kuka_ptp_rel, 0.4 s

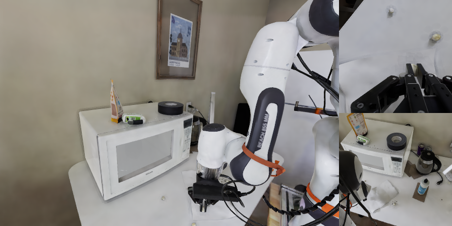R joints 15 11 1 -163 -15 173 88, 329 116 36, -1 -1 -100, 84 54 -2, 13. Camera 193 550 544, 57 -77 -28, -79 -61 4

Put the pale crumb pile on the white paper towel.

PTP_REL {A1 -0.01, A2 -0.09, A3 0.03, A4 0.03, A5 0.23, A6 -0.13, A7 -0.21}
GRIP(12.4)
